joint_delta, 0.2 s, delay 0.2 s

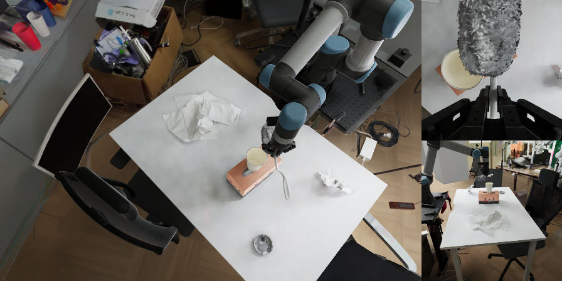R joints -175 -67 85 -108 -90 132, 624 188 295, -1 0 -100, -79 61 1, 10. Camera 1108 362 1288, -30 -35 -89, -75 67 -1

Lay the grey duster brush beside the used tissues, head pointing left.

R332429617449500732490
